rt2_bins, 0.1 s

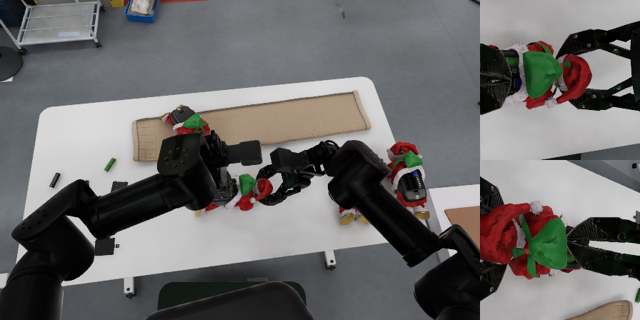R 438 -81 59, -10 63 -77, 99 15 0, 47. L 427 6 102, -6 -25 -97, -100 -3 7, 0. Camera 152 -10 922, 41 -2 -91, -1 -100 1

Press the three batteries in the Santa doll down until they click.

0 128 128 128 128 128 128 247 129 136 132 122 127 143 144
